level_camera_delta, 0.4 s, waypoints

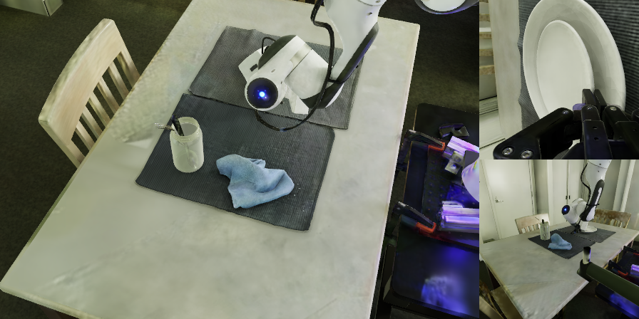R 104 938 1031, 17 60 78, -13 80 -58, 5. Camera 977, 0 78 62, 100 0 0

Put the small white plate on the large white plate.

R502500499499500499515
